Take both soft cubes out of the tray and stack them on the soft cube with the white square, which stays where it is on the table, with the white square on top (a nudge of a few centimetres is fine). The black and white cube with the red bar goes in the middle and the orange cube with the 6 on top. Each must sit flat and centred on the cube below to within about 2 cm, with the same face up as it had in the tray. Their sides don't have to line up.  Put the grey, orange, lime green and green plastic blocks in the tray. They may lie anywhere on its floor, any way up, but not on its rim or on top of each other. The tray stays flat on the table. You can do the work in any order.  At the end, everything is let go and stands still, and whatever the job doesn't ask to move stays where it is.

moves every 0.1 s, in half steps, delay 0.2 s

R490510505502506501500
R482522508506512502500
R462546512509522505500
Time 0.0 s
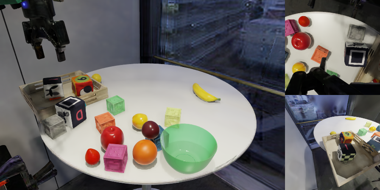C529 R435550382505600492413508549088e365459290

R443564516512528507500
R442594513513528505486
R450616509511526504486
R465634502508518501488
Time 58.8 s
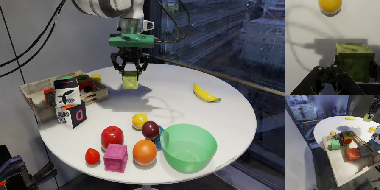C529 R485579418497600502400497499048e411468336

R333486537498482495490
R335486538498482495490
R339488539498482495490
R341488540498482493490
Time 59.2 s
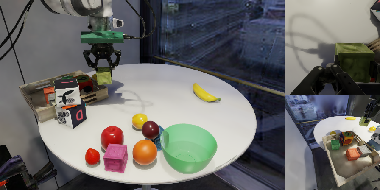C529 R459579428497600501401497487048e403464335

R342490543498482493490
R344490543498482493490
R347490547498482493490
R350490550498482493490
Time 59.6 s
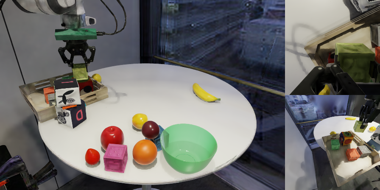C529 R429578439497600501404497473048e396463336

R352490555498482493490
R361500560498482495490
R370510566498484495490
R403538556497488497490
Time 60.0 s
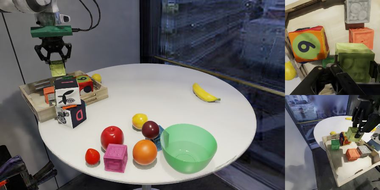C529 R404577447498600501408498461048e392464339

R430560545497494497490
R467590533
R487612523
R501606515
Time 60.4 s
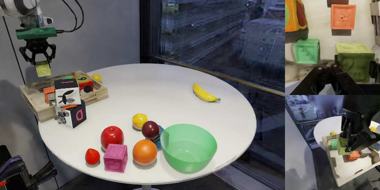C529 R389584454497600501411498455048e391467346

R505596508
R507570505498502495490
R508548503500502494490
R508530501500502494490
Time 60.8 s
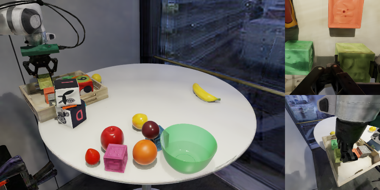C529 R388601455496600500411497454048e393472353

R508518496500504494490
R508510495498504493490
R508504495498504493490
R508500495498504493490
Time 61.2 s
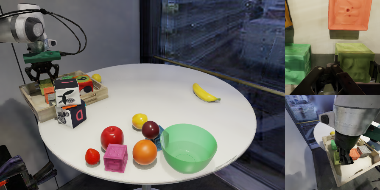C529 R387605455496600500411497454048e394474356

R508498495500504494490
R510498495500504494490
R510498495498504493490
R508498495500502494490
R504498495
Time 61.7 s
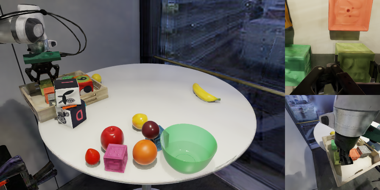C529 R388605455497600500411498455048e394475356

R502496494
R502496494
R502494494
R501494496
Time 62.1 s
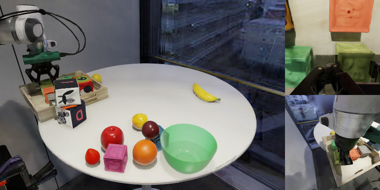C529 R388606455499600500411499455048e394475356

R501496498
hold
hold
hold
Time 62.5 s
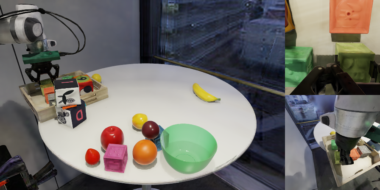C529 R389605455499600500411500455048e393474356

hold
hold
R500500500500500500526
R500500500500500500526
R500500500500500500526
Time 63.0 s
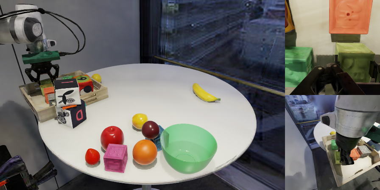C529 R389605454499600500411500455048e393474356

R500500500500500500520
R499476496500500500511
R499454491
R515412488
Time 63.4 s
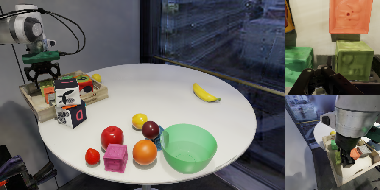C529 R389605455500600501411500455073e393474355

R531380484
R569380480495496502514
R600392481494492504514
R637426486494490506512
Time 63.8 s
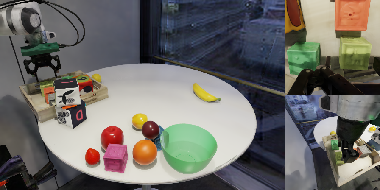C529 R393592455502600503410503456076e393470349

R660458494493488508500
R653492500495488509500
R634514506495488509500
R589538507494490511500
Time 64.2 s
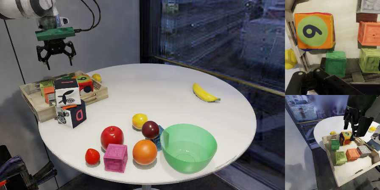C529 R417581452504600502412504453089e395467344

R555552507494490511500
R522544510495492509500
R505528515497494508500
R498514518500494506500
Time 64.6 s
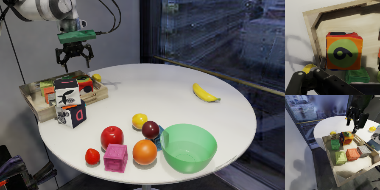C529 R430586450502600500413502451089e400469345

R498504518502494507500
R498504518502494507500
R498504518502494507500
R498506516500496506500
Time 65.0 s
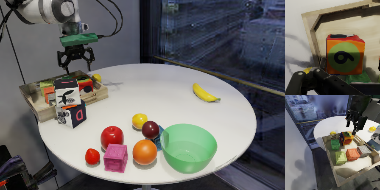C529 R430587451502600500413502450089e401470347

R498506512
R498506506
hold
R498498495
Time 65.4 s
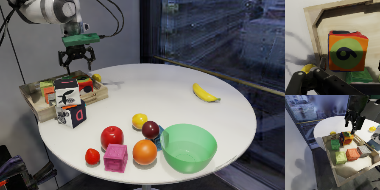C529 R430588453500600501414501449089e402471348

R498496493
R498494493
R498496495
R499496496
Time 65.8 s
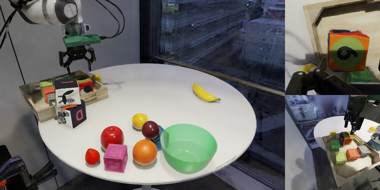C529 R430588453499600500414499449089e403471349

R499498496
R499498496
R499498496
R501498496
R501498496
R501498496
R499498496
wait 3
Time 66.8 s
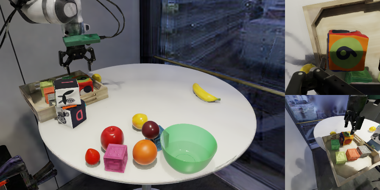C529 R430588453499600500414499449089e403471349

hold
hold
hold
hold
hold
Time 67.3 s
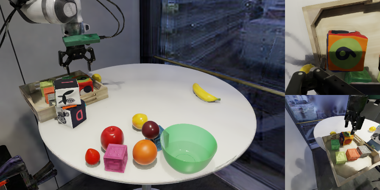C529 R430588452499600499414499449089e402471348

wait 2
R504518506
R505536508502496501500
R505550510
R504562512503494499500
R505562515503494499500
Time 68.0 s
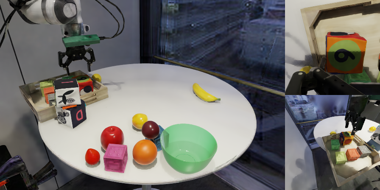C529 R430590451499600499414498449089e403471349

R507558515503494499500
R506548513503494497500
R507540511503494497500
R505530510503494497500
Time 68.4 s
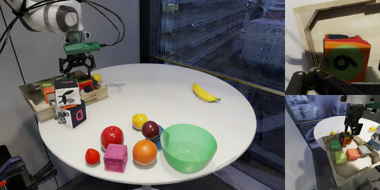C529 R429597451498600499414498449089e404473351

R507522511503494497500
R506516513503494497500
R508514513503494497500
R508514513501494496500
